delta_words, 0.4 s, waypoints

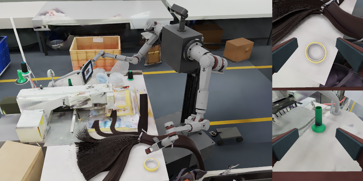R -550 1193 1995, -66 54 -52, -62 0 79, 78. L 99 1152 1028, -30 82 49, 86 1 51, 78. Base. Camera 1277, 0 56 83, 100 0 0

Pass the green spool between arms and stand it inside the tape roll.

R left 45 down 27 near 34 cw 3 tipleft 1 open 1 L right 0 tipaway 0 open 1 B500500500
